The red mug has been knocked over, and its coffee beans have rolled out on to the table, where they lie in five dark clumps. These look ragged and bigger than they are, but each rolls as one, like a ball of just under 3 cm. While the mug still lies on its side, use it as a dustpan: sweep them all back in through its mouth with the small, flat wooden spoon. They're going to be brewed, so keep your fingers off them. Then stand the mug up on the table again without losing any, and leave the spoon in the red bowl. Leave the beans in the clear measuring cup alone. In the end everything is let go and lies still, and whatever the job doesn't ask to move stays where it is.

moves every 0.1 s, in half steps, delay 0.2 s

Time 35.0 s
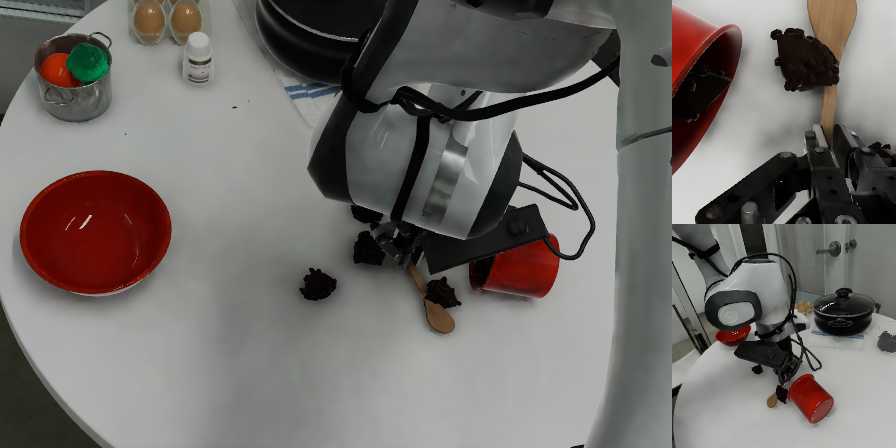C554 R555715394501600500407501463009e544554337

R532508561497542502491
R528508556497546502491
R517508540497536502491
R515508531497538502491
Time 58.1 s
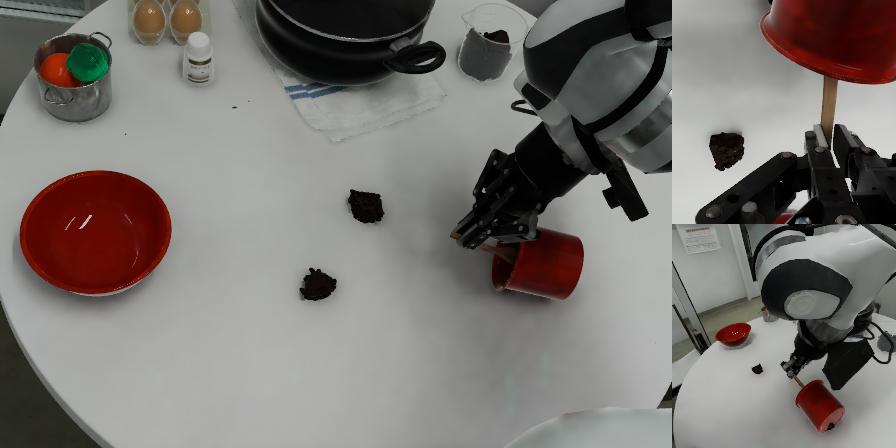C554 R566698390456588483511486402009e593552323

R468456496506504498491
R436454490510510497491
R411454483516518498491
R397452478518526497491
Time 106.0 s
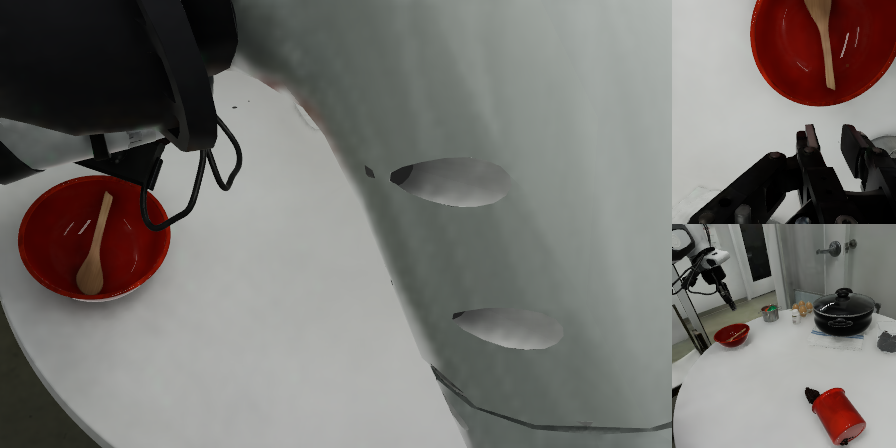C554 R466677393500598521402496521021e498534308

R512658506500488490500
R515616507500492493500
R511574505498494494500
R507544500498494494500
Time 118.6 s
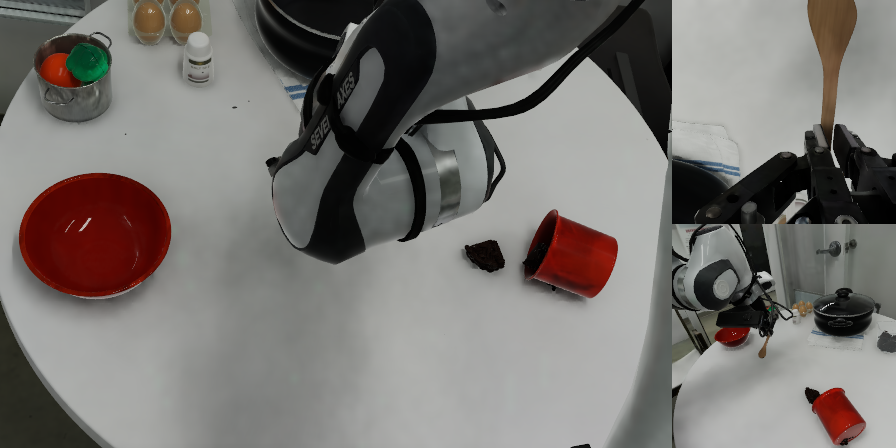C554 R525691403482593531421505439009e553542331

R593504502506450508491e718562433
R561508510506460505491
R575512515508454507491
R553514511508464507491
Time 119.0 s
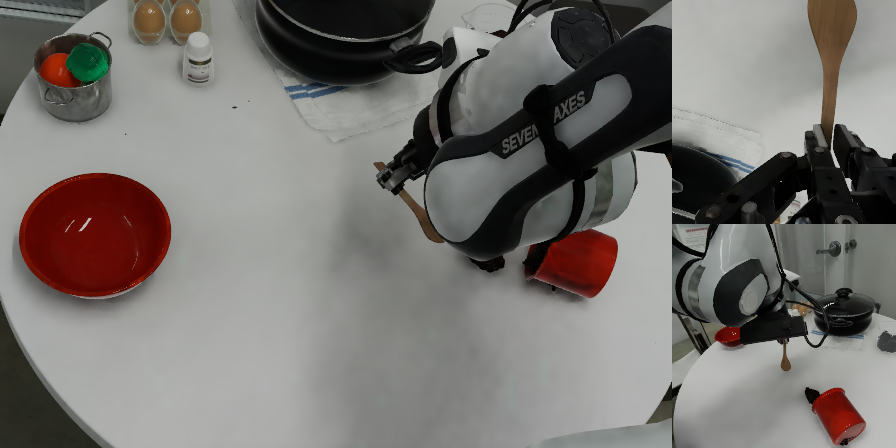C554 R545689403473592528439506421009e587546323

R578516515507456510491
R602520515509450509491
R581546515509460509491
R552572514507476510491
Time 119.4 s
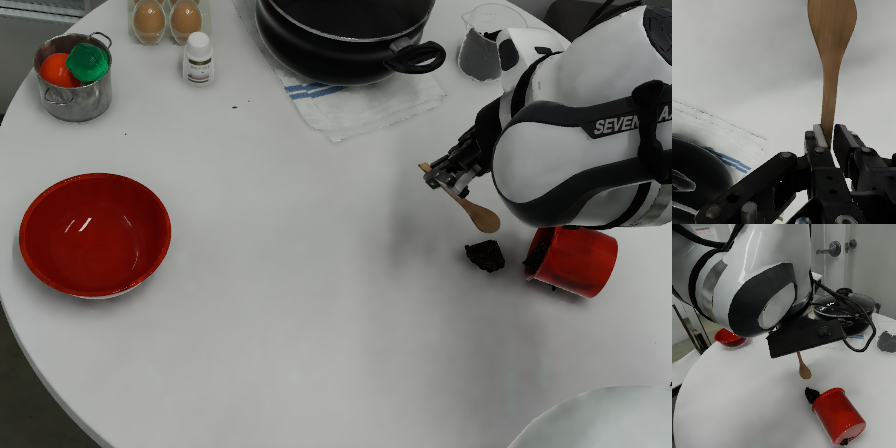C554 R559689404466591523458507410009e607555312

R514588505503486508491
R487588502501490504491
R485570503500494503491
R497556500
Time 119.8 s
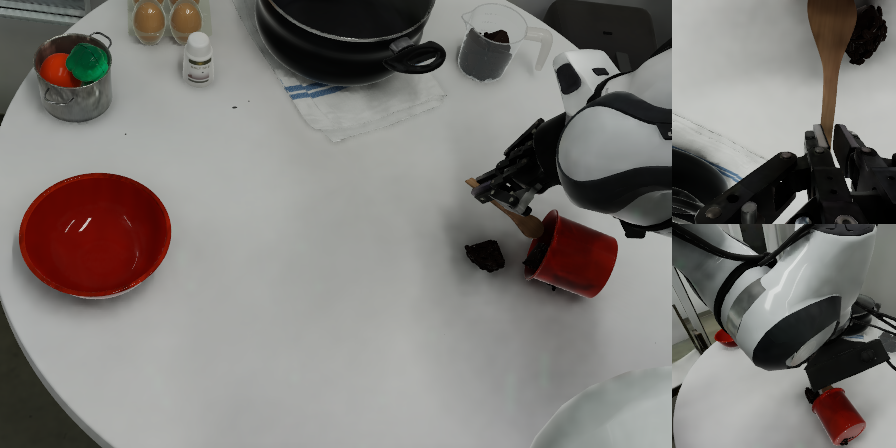C554 R570696405460589523466508406009e616567304

R500540497
R498530497498496497491
R494522495498496497491
R491518494496496495491
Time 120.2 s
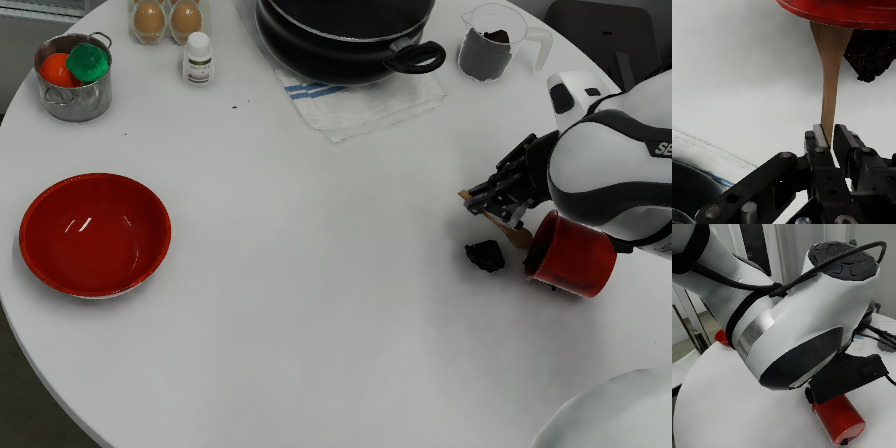C554 R570701405459588524465509407009e616573304

R490518493496496495491
R487518492496494495491
R488516494498496497491
R493512498
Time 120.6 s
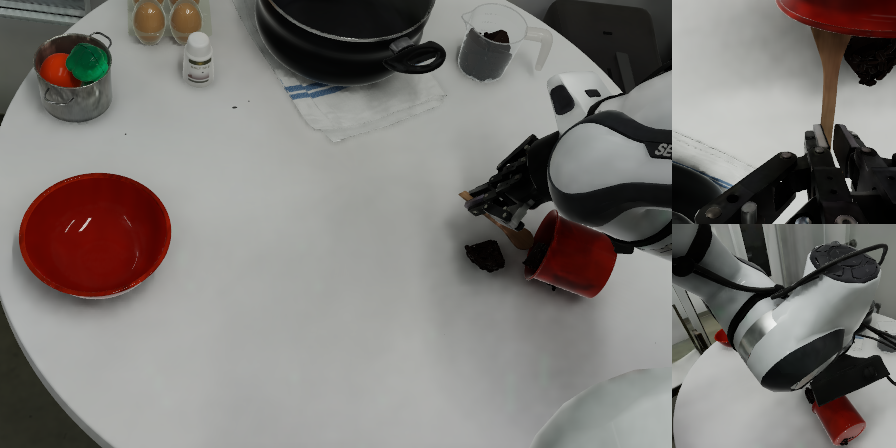C554 R570702405459588523467509406009e616574304

R497508500
hold
hold
hold
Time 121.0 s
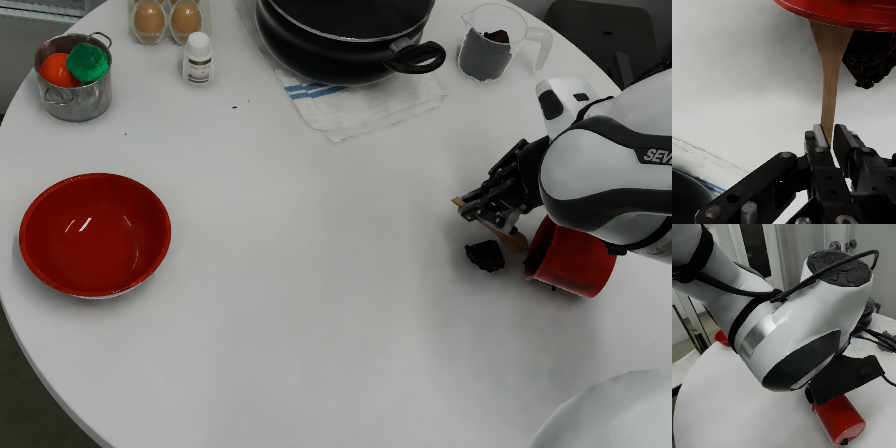C554 R569704405459589522468509405009e616575305

hold
hold
hold
R509496496
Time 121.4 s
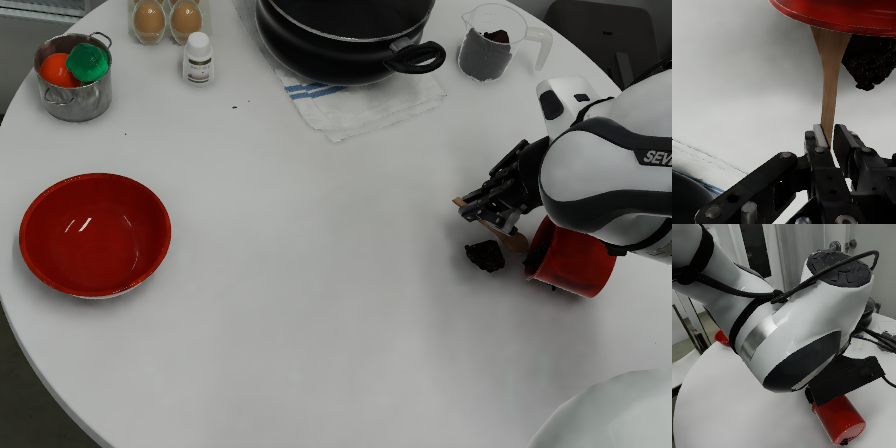C554 R569704405460589522467508406009e616575305

R518494494
R527492490
R532490486
R532488479
R528486477
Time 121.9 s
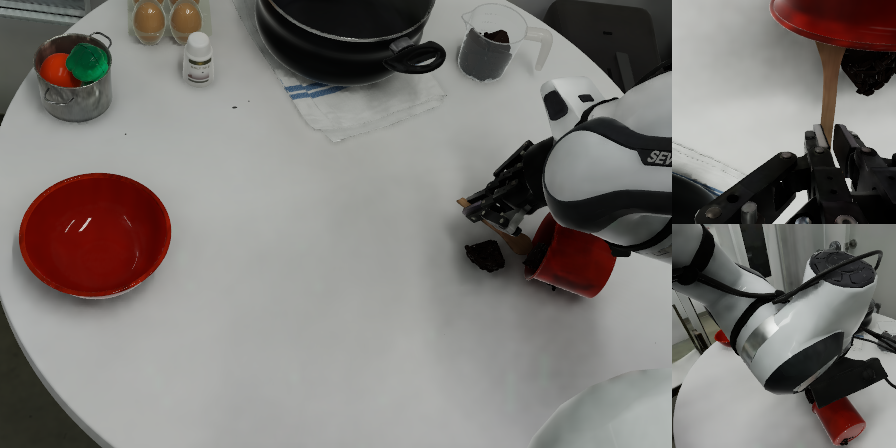C554 R572704404460589522466508406009e616575304

R520484470
R513482463
R509476459501494502491
R509470459502494499491
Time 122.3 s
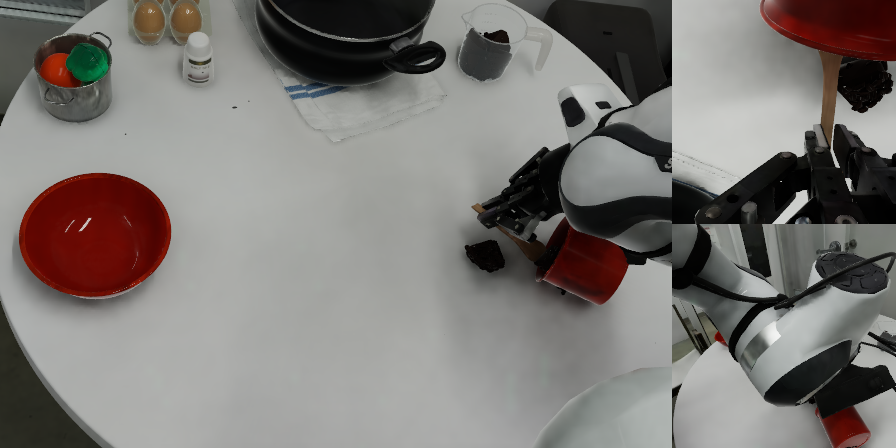C554 R575704402461589522465507407009e618574302

R515464462502494499491
R518460467502494499491
R522460472502494499491
R526462474503494500491
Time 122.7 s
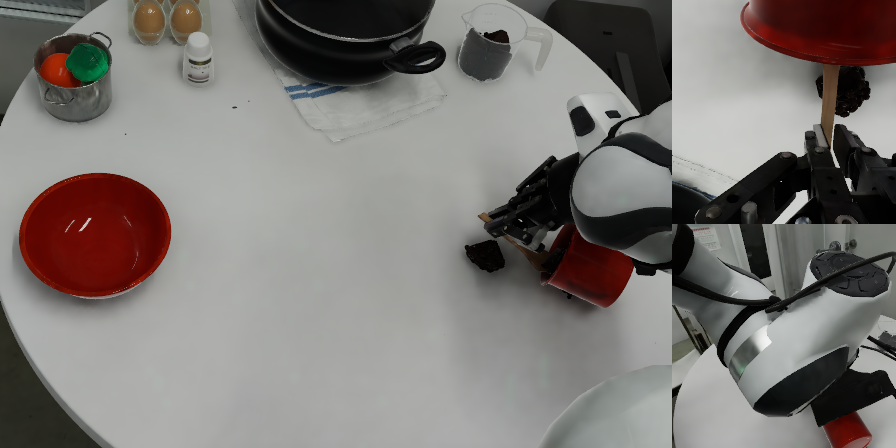C554 R577702399460589522465507407009e619573299

R524462475503494500491
R524462475501494502491
R511460477501492502491
R499456481500492500491
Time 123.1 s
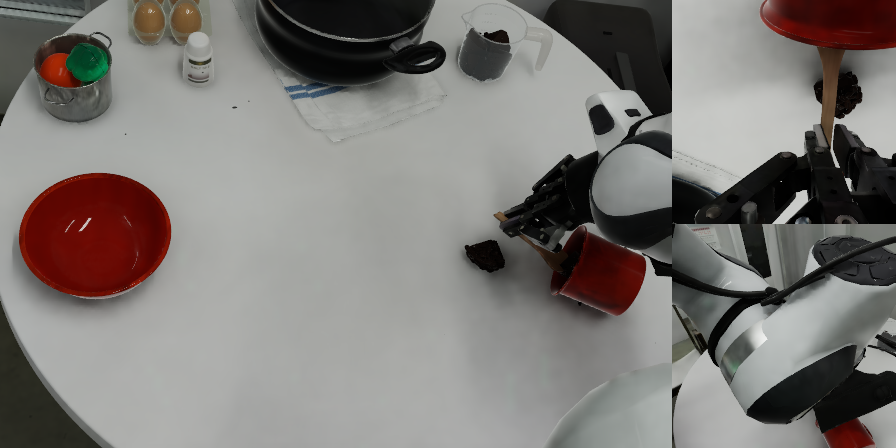C554 R581699398461589522464508407009e621570296

R471454494497488502491e492454506
R448452503492486503491
R425452513487482502491
R412452522482478503491
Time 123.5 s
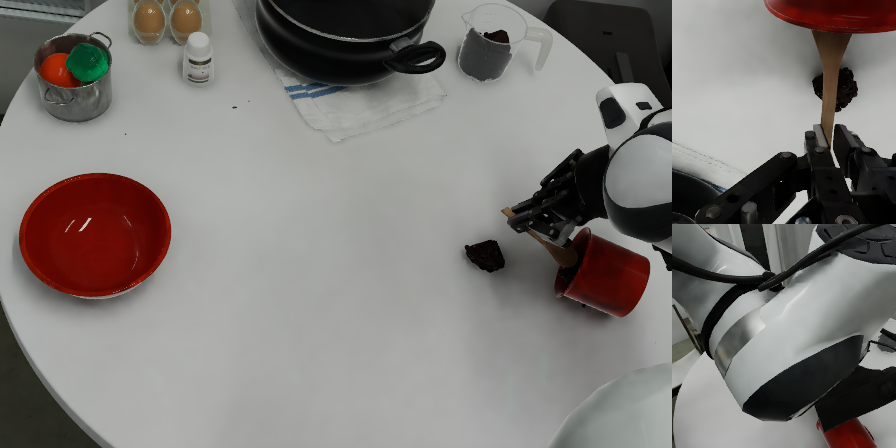C554 R579695398459589521466506406009e621568296

R427468526482498499491
R450482529482522493491
R479504525482554486491
R502520523483576480491
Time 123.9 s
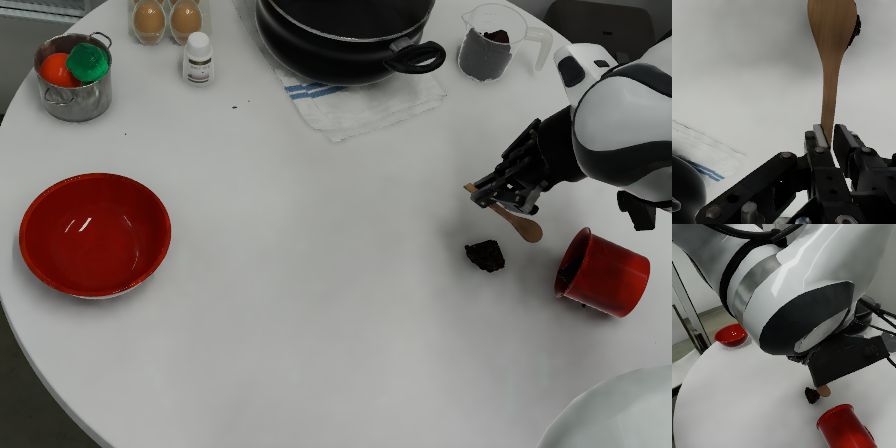C554 R567691402458590512469498405009e615564304

R516526523484592475491
R522524523484598472491
R522518526481602474491
R522512531479604478491
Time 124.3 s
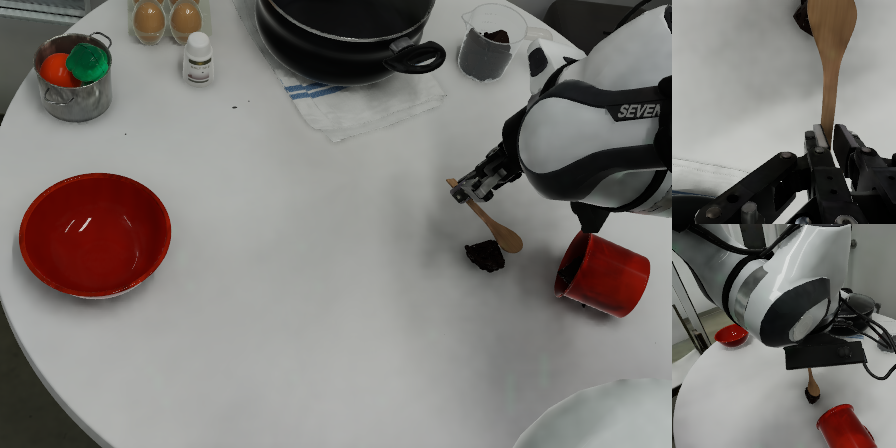C554 R566699406474595517432494427009e603559316

R523510535477604482491
R523514535478604486491e372482559
R523520525477596489491e397500545
R525524517479586491491
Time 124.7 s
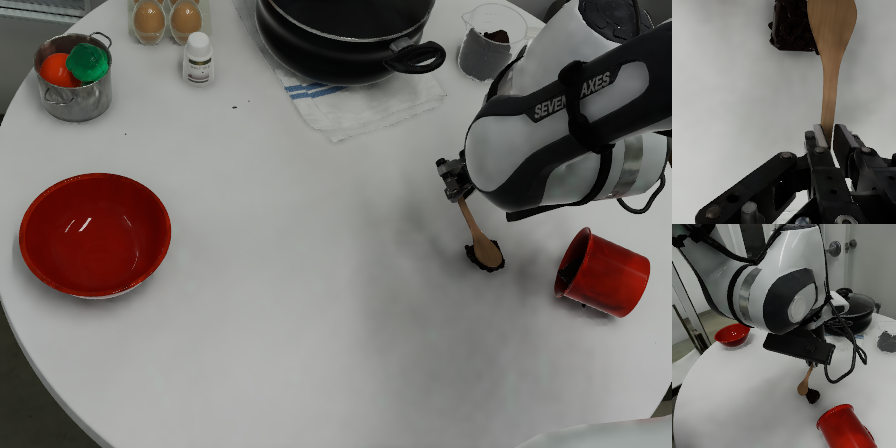C554 R566702411492599514404496472009e583553329

R521524509481568494491
R521528505485552496491
R519528499490534500491
R518526494493520500491
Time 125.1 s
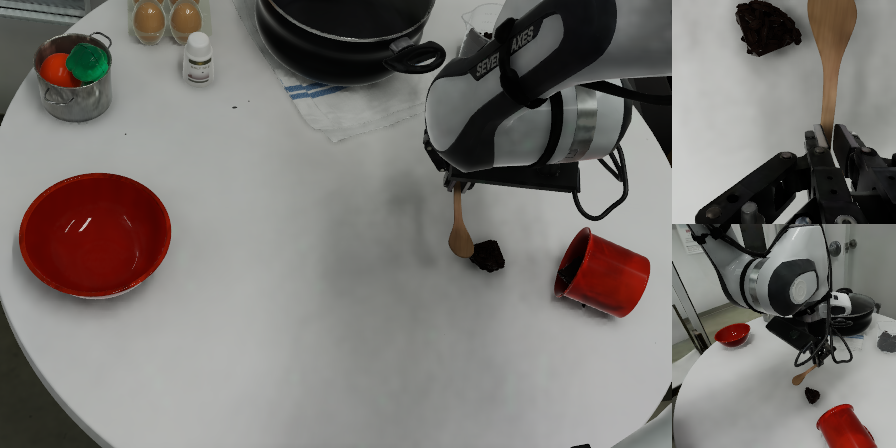C554 R567704414500600506400500508009e572554334

R516524491496512501491
R513518491496508501491
R510516490496506501491
R509514491496504501491
